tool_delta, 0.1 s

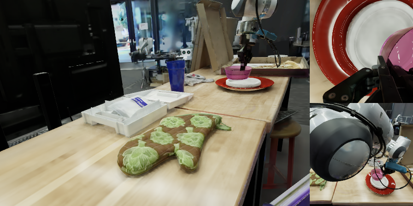R 420 187 974, -16 97 -15, -71 -22 -66, 4. Camera 270, -3 32 95, 100 8 0

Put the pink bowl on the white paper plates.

R515484493498497509496
